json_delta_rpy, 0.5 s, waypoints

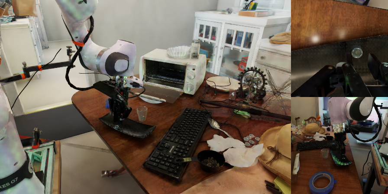R 351 247 43, -20 -8 -98, -42 91 1, 30. Camera 226 -481 542, 30 84 -46, 94 -34 -1

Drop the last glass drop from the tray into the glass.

{"arm": {"position": {"x": -3.4, "y": -2.4, "z": -17.7}, "rotation": {"roll": -0.1, "pitch": -0.4, "yaw": 0.0}, "grip": 0.35}}
